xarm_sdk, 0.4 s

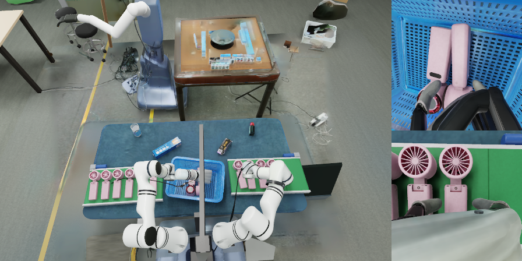R 337 -498 107, 41 -2 -91, -4 -100 0, 47, tips 0 91 127, -13 128 154, -14 79 84, -31 80 76, -48 86 70. L 354 -27 74, -1 24 -97, -5 -97 -24, 51, tips 16 85 131, 34 133 146, 27 79 92, 41 82 80, 57 89 63. Camera -125 12 1394, 54 -3 -84, -8 -100 -2
right.set_servo_cartesian([336.6, -498.2, 107.1, 179.8, -24.4, -2.2])
right.set_gripper_position(378)
right.move_thumb(-0.4, 91.1, 127.1)
right.move_index(-12.5, 127.7, 154.2)
right.move_middle(-14.2, 79.4, 83.9)
right.move_ring(-30.8, 80.0, 75.9)
right.move_little(-47.9, 85.6, 69.7)
left.set_servo_cartesian([353.7, -27.1, 74.1, -166.1, 1.0, -2.8])
left.set_gripper_position(409)
left.move_thumb(16.3, 84.9, 131.2)
left.move_index(33.8, 133.2, 146.3)
left.move_middle(27.4, 78.8, 92.4)
left.move_ring(41.2, 81.7, 80.5)
left.move_little(57.2, 89.1, 63.3)

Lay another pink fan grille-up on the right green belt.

right.set_servo_cartesian([336.5, -498.0, 107.0, 179.9, -24.4, -2.2])
right.set_gripper_position(430)
right.move_thumb(-0.3, 91.9, 126.3)
right.move_index(-12.6, 127.3, 154.1)
right.move_ring(-30.9, 80.0, 76.0)
left.set_servo_cartesian([352.5, -27.0, 41.0, -166.2, 1.1, -2.4])
left.set_gripper_position(44)
left.move_thumb(13.7, 91.6, 123.3)
left.move_index(34.0, 123.2, 145.0)
left.move_little(57.1, 89.1, 63.3)
